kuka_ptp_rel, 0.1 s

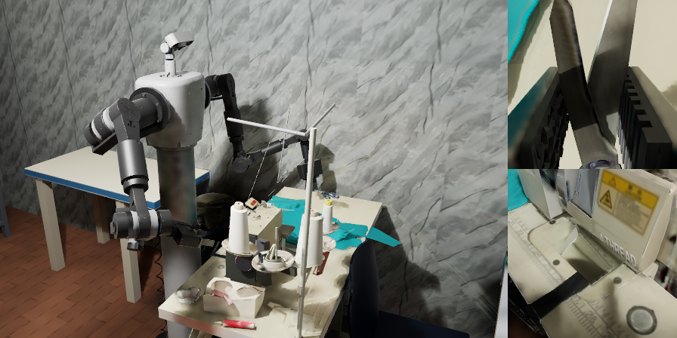R joints -54 54 117 106 -76 -82 -58, 232 -194 117, 62 66 -41, 73 -69 -1, 79. L joints -103 -97 70 -103 -3 101 -132, 494 530 86, 28 -15 -95, 49 87 0, 19. Camera 953 -1610 984, -33 88 -34, 94 35 0

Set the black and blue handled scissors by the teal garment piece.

R: PTP_REL {A1 1.19, A2 -3.05, A3 -1.80, A4 -1.15, A5 -3.55, A6 0.33, A7 2.92}
R: GRIP(80.0)
L: PTP_REL {A1 -0.46, A2 -0.28, A3 -2.19, A4 1.14, A5 1.79, A6 -2.74, A7 -3.97}
L: GRIP(0.0)
